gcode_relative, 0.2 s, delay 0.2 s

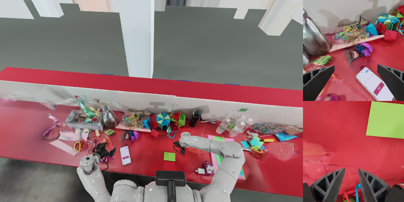R 451 -173 102, 25 -1 -97, 2 100 -1, 26. L 360 421 225, 76 -29 -58, -38 -92 -3, 90. Camera -61 77 1279, 66 2 -75, 4 -100 1

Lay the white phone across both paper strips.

T1 G91 G1 X-14.9 Y-60.3 Z8.6 A0.6 B1.9 C-1.1 S26.8
